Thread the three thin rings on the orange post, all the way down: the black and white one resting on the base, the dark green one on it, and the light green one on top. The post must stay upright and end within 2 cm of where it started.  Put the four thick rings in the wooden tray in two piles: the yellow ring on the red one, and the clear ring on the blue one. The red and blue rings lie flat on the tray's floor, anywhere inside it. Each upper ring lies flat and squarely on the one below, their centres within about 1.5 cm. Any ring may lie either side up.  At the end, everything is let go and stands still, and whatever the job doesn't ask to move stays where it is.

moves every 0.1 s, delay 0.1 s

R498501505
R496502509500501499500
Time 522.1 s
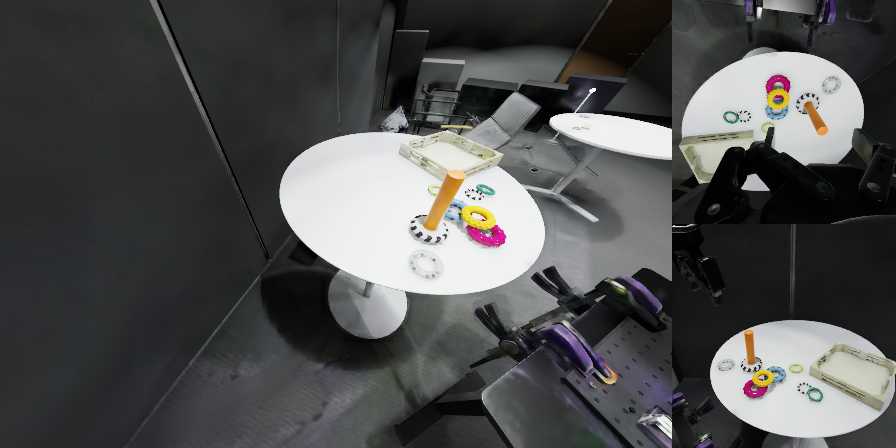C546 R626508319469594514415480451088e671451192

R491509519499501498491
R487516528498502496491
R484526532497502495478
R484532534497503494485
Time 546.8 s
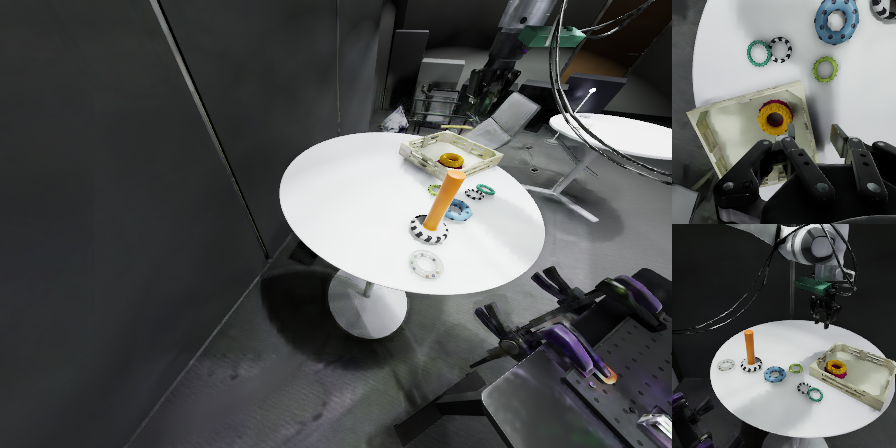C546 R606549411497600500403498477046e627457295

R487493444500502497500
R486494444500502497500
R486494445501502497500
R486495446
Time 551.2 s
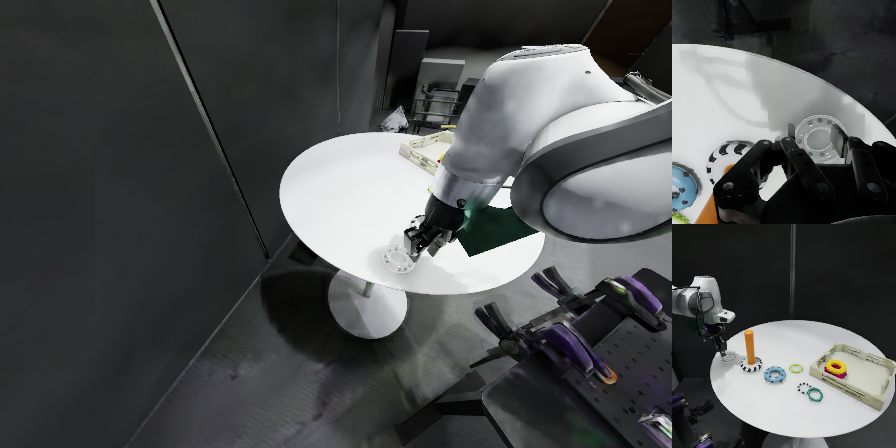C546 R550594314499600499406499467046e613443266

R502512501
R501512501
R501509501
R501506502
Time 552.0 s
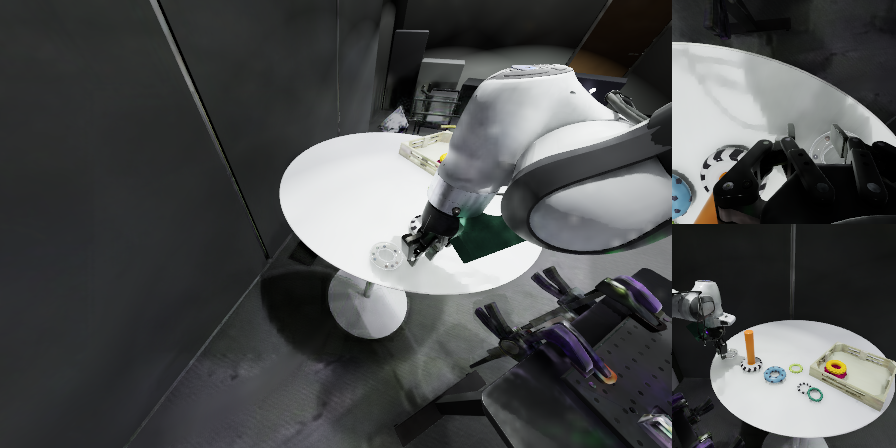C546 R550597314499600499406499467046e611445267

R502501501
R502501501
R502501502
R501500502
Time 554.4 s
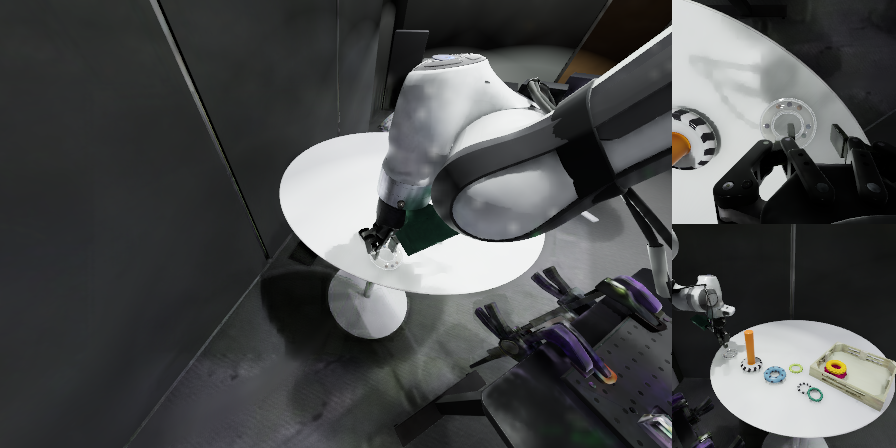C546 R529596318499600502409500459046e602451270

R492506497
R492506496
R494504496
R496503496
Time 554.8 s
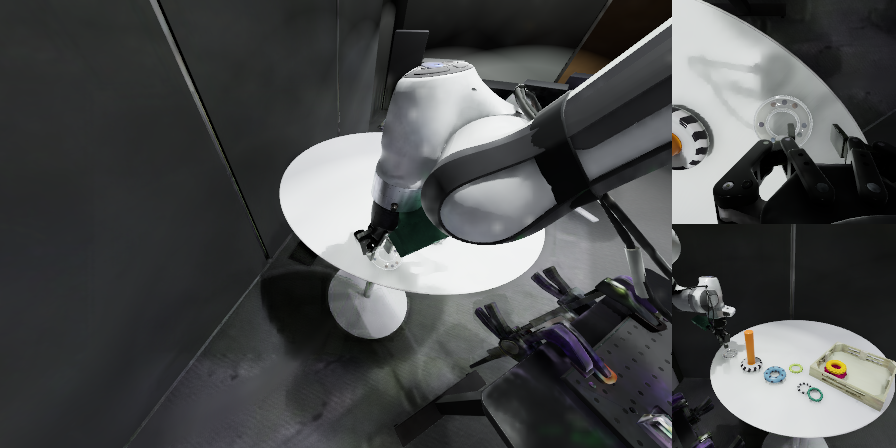C546 R527597318499600502409500459046e600453270

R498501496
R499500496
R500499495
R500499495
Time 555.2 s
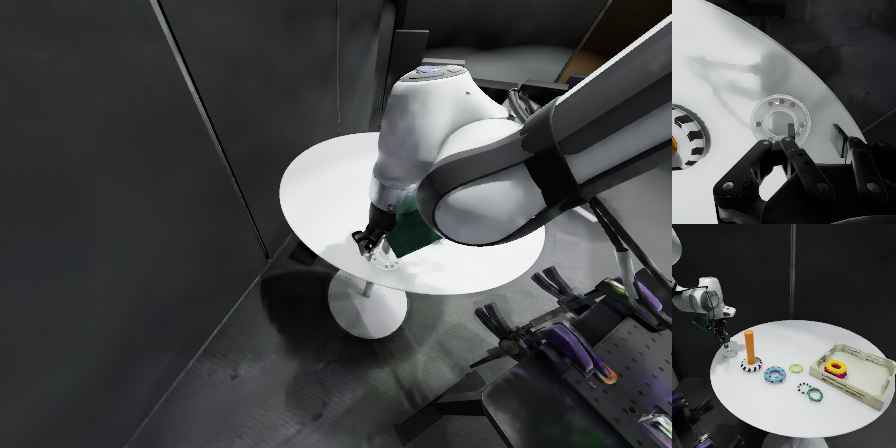C546 R526598318499600502409500459046e599454271

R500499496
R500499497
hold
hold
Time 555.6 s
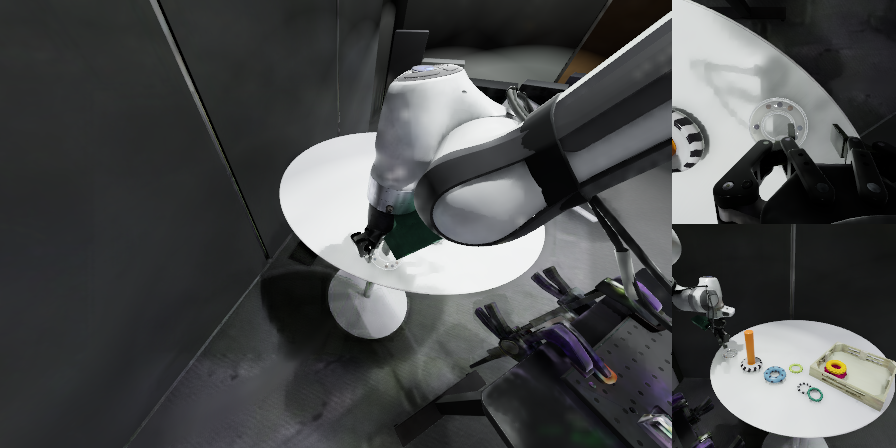C546 R526598317500600500409500459046e599454271

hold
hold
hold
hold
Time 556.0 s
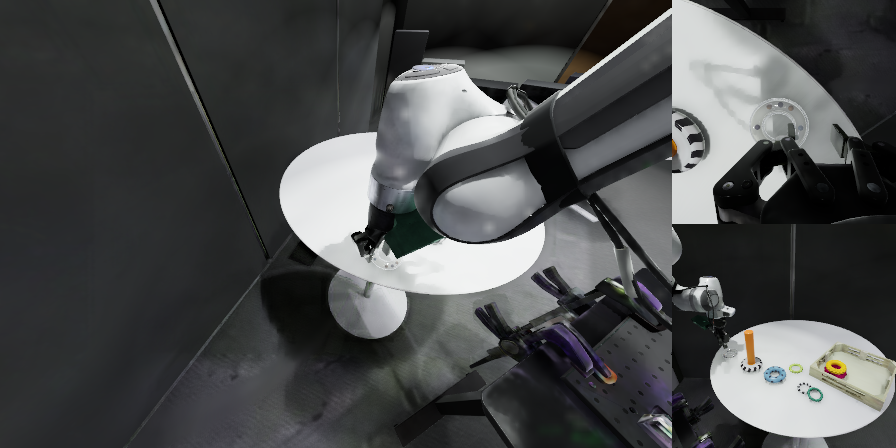C546 R526598317500600500409500459046e600454271

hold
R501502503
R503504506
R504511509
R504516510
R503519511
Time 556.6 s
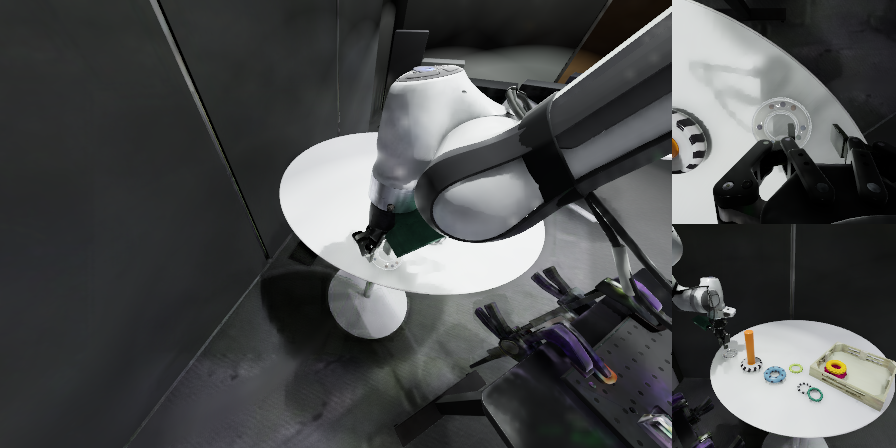C546 R527599318501600500408500460046e599455272

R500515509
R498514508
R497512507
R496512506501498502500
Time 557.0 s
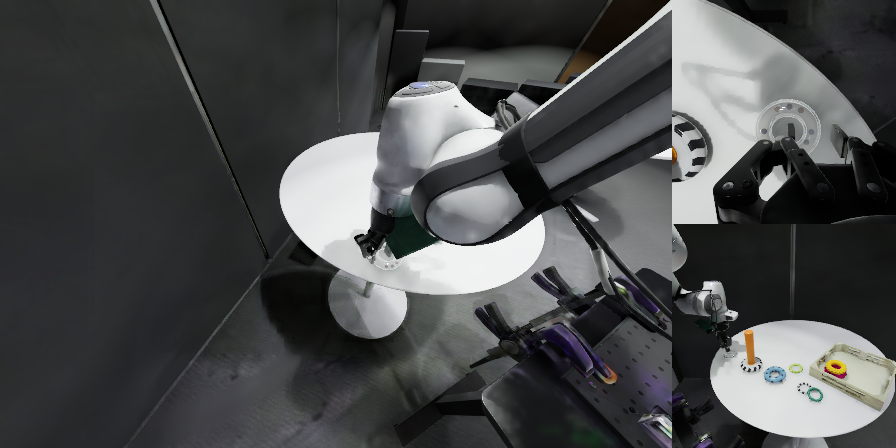C546 R528603319501600499408501460046e598456274

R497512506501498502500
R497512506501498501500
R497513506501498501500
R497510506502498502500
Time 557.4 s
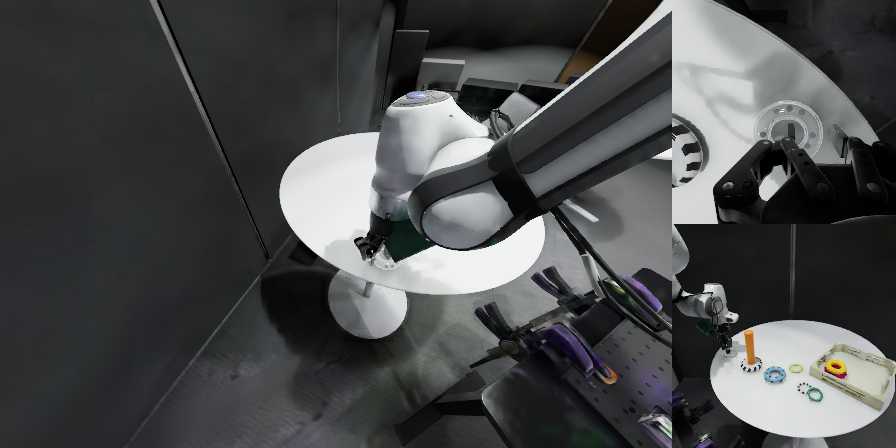C546 R528605319502600498408501460046e597458275

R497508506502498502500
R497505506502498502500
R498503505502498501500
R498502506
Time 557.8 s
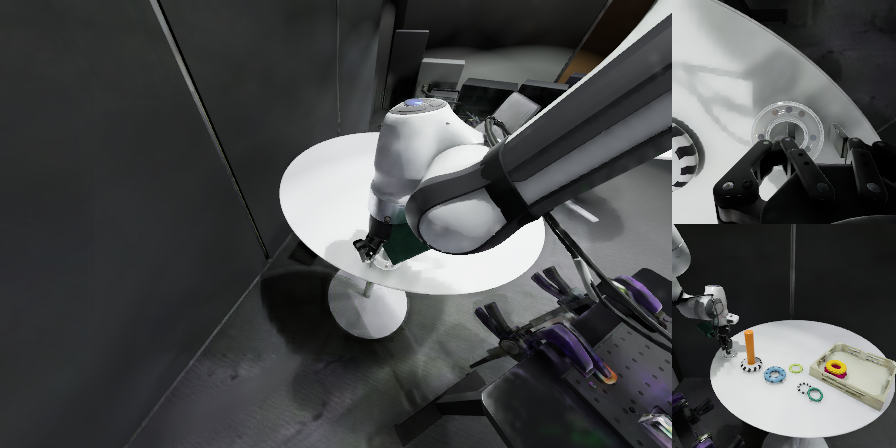C546 R528607320501600499408501460046e596459275

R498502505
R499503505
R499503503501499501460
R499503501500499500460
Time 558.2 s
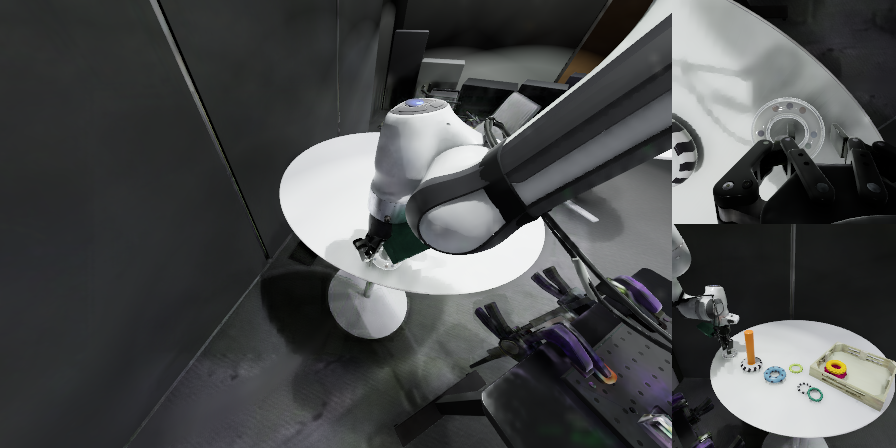C546 R528607321500600500409500459045e596459276

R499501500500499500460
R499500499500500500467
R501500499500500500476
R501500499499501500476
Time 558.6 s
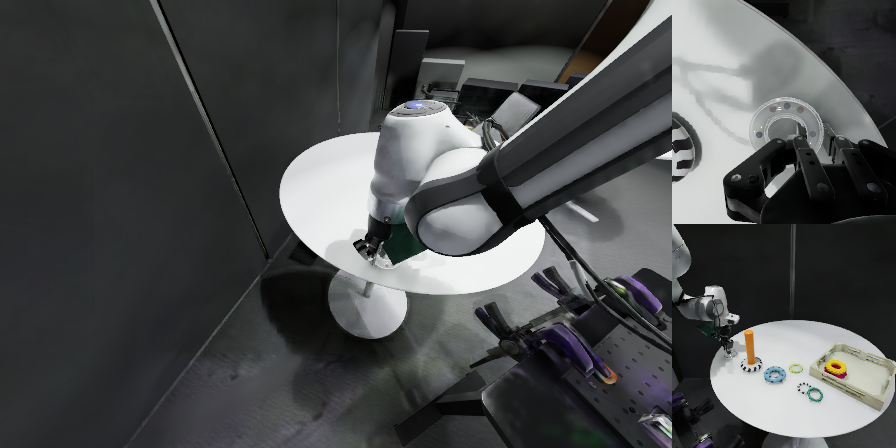C546 R527608321500600500409501458024e596460275

R501500499499501500476
hold
R503498498
R504495497
R510487493499499500490
R516479490499497500490
R526472484499493500490
R535466480499490500490
R542464475499486501490
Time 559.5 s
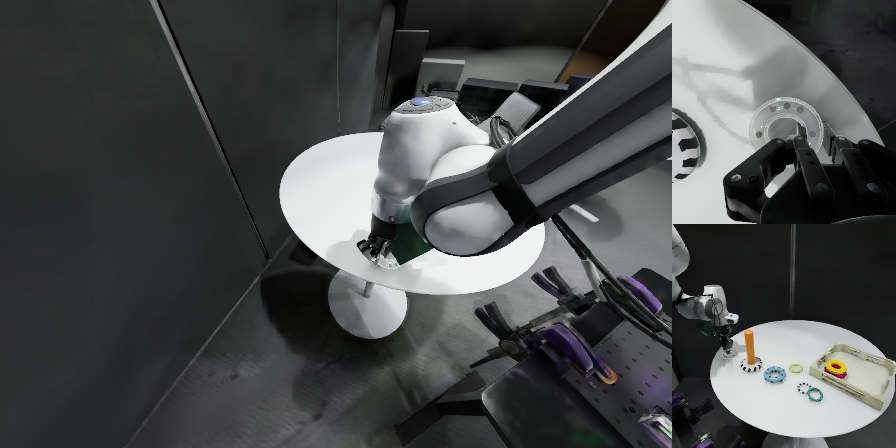C546 R531605320501600500412501453024e599456274

R546465472499484501490
R548468472500483501490
R550472474500483501490
R552475480501483501490
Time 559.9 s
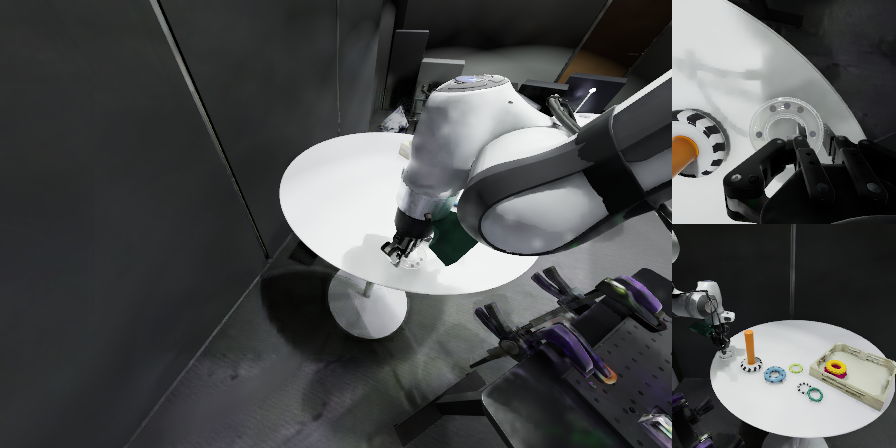C546 R541599315501600499419501441024e605449270

R553477486501483502490
R554480493501483502490
R553481498501483501490
R551483504501483501490
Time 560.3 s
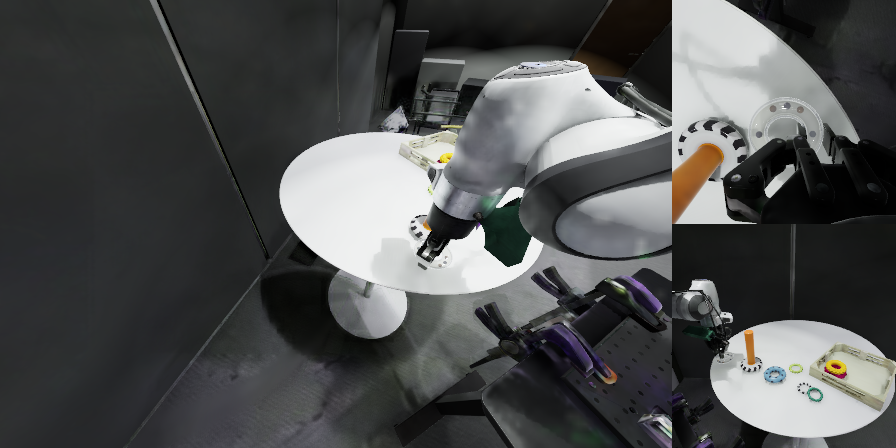C546 R555596312501600499430500429024e614443267

R548484507501483502490
R546486511501483502490
R544487513501483502490
R542488516501484502490
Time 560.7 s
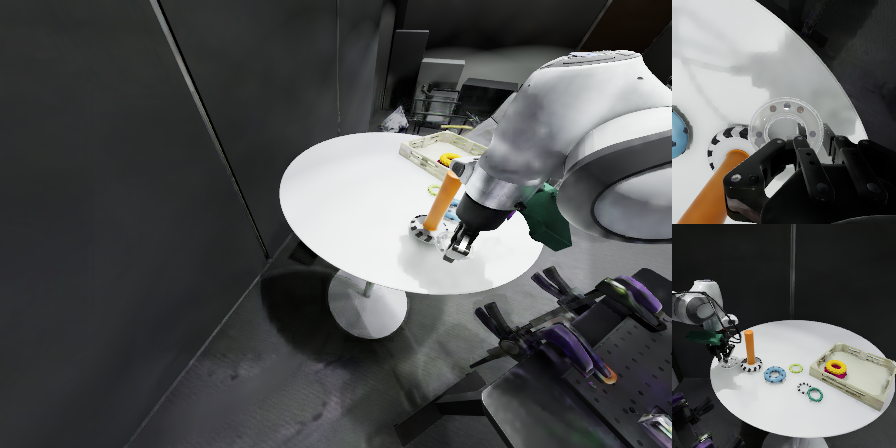C546 R569595316502600499443500418024e620440266

R540489518501485502490
R538490522501488502490
R537490525501490502490
R534491529501494501490
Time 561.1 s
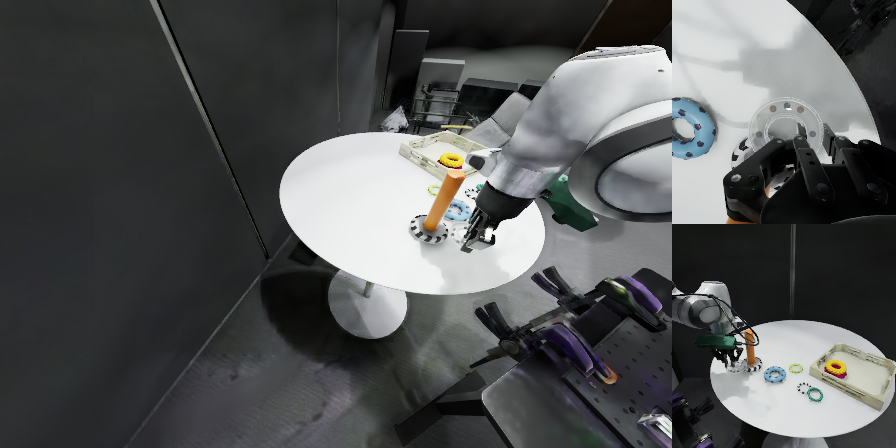C546 R580594323501600499456500410024e625439267

R531491532501496501490
R524491536
R519492540
R511494542
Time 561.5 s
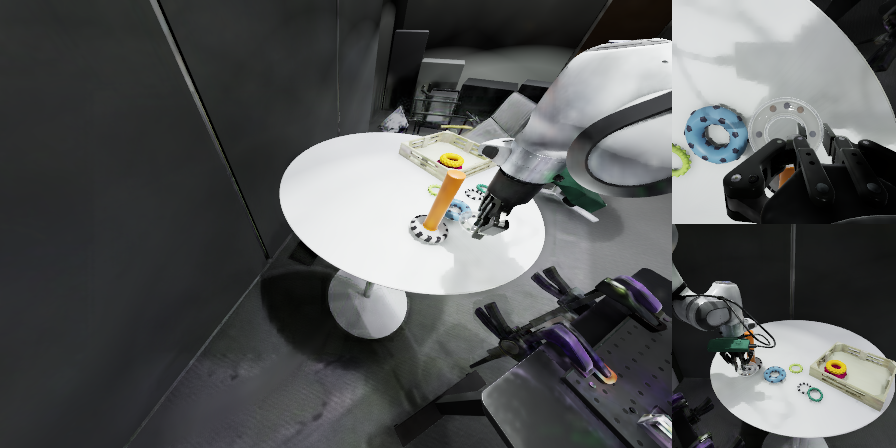C546 R590593333501600500460501408024e627439269

R506497544
R500501546
R497503545
R496504534
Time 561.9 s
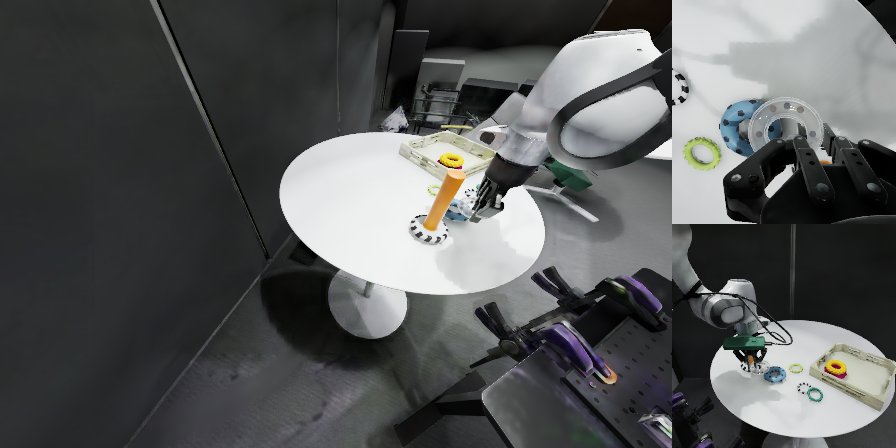C546 R593592345501600501460502408024e628441274

R496507528
R497508523
R497508521
R498507519
